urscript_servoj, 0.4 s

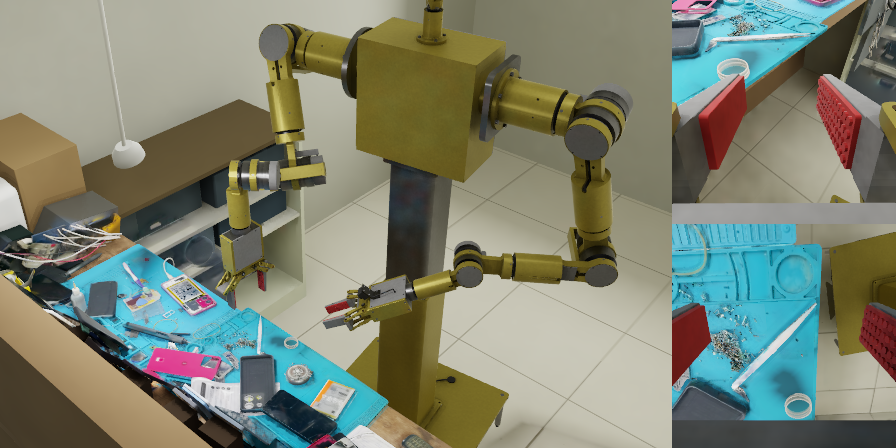R joints -68 113 -118 91 -9 -122 -47, 441 -225 77, -1 1 -100, -98 21 1, 83. L joints -78 -80 152 -105 8 26 -2, 364 -36 55, 43 -80 -42, -88 -48 1, 44. Torso joints 375. Base. Camera 1533 745 1283, -69 -45 -56, -55 84 0
servoj([-1.1802, 1.9780, -2.0655, 1.5865, -0.1540, -2.1251, -0.8251]) # right
rq_move(0) # right
servoj([-1.3573, -1.3984, 2.6605, -1.8323, 0.1402, 0.4478, -0.0417]) # left
rq_move(120) # left
set_torso([0.375])
set_base([0.000, 0.000, 0.0000])

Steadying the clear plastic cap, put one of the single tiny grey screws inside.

rq_move(114) # left
set_base([0.020, 0.003, 0.0088])
